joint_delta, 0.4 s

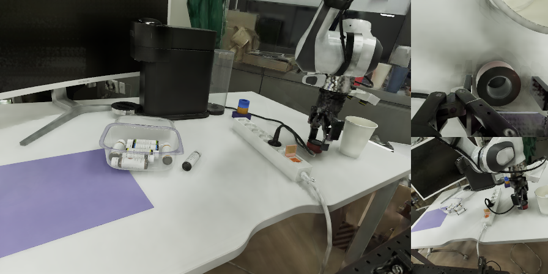R joints -31 45 -9 -104 11 148 -112, 482 -413 25, -2 -1 -100, -91 42 2, 73. Camera 54 282 335, 76 -50 -42, -50 -86 12

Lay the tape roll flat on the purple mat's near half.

R484509516504511511492501
